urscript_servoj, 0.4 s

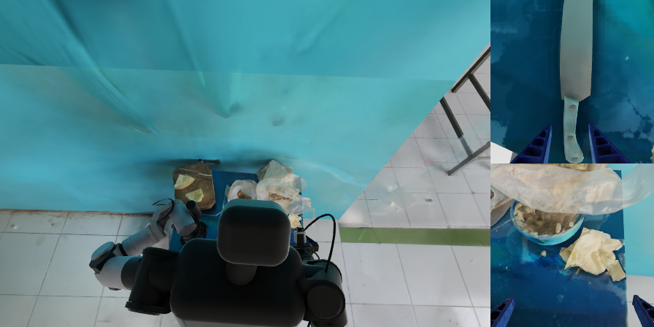R joints 47 -20 14 -143 -7 30 -88, 251 -215 89, 82 12 -56, 14 -99 -1, 103. L joints -14 50 -31 -129 50 92 -9, 221 180 37, 1 -12 -99, 71 -70 10, 34. Camera -134 -2 1277, 53 1 -85, 5 -100 3
servoj([0.8210, -0.3511, 0.2439, -2.4941, -0.1155, 0.5318, -1.5315]) # right
rq_move(0) # right
servoj([-0.2504, 0.8721, -0.5335, -2.2494, 0.8698, 1.6142, -0.1585]) # left
rq_move(170) # left

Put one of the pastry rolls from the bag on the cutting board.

servoj([-0.5713, 0.8996, -0.6728, -2.3782, 0.9180, 1.7449, -0.1054]) # left
rq_move(173) # left
